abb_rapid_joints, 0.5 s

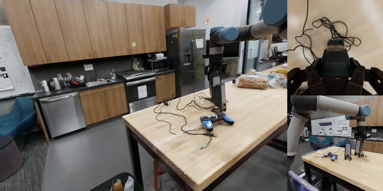R joints -203 -65 73 -96 -90 -8, 662 -140 174, -1 0 -100, -27 -96 0, 58. Camera -13 577 383, 91 -30 -30, -35 -93 -10
MoveAbsJ [-203.3,-65.3,72.6,-96.5,-90.2,-7.6], vmax, fine, tool0;
g_MoveTo 57.6;

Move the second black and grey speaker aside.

MoveAbsJ [-203.5,-65.7,72.4,-96.4,-90.2,-7.6], vmax, fine, tool0;
g_MoveTo 17.3;
